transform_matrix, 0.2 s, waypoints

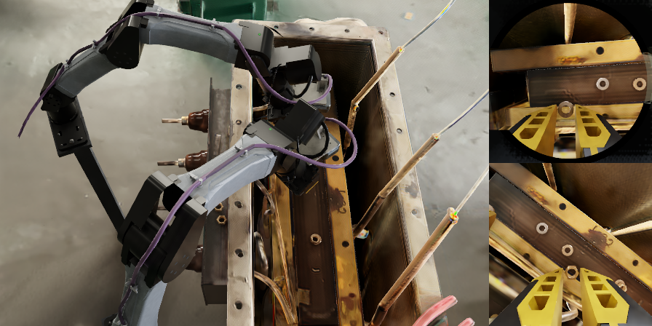R 434 -112 783, 42 9 -91, 26 -97 3, 18. L 486 37 765, 34 -15 -93, -43 -90 -2, 21. Camera 127 -543 1702, 19 47 -86, 93 -38 0
right matrix: 0.871 0.260 0.416 0.434 0.246 -0.965 0.087 -0.112 0.424 0.027 -0.905 0.783; gripper: 0.018
left matrix: 0.835 -0.431 0.342 0.486 -0.405 -0.902 -0.146 0.037 0.372 -0.017 -0.928 0.765; gripper: 0.021

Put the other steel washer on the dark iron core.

right matrix: 0.859 0.272 0.434 0.444 0.245 -0.962 0.118 -0.104 0.450 0.005 -0.893 0.766; gripper: 0.000
left matrix: 0.802 -0.446 0.397 0.506 -0.401 -0.895 -0.194 0.026 0.442 -0.003 -0.897 0.760; gripper: 0.000
